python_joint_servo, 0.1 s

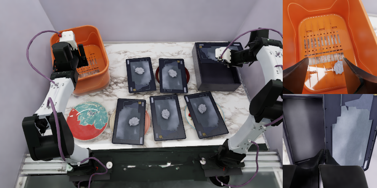R joints -18 108 99 -60 -30 -104, 441 -381 177, 44 39 -81, 89 -5 46, 5. L joints 6 88 65 3 -1 -1, 470 362 225, 93 12 -35, 13 -99 0, 65. Camera -102 76 851, 49 -2 -87, -4 -100 0
right.servo_j([-0.307, 1.878, 1.729, -1.056, -0.530, -1.815])
right.gripper.move(0.005)
left.servo_j([0.099, 1.532, 1.139, 0.045, -0.013, -0.018])
left.gripper.move(0.065)

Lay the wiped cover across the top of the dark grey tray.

right.servo_j([-0.314, 1.875, 1.670, -0.997, -0.551, -1.795])
right.gripper.move(0.000)
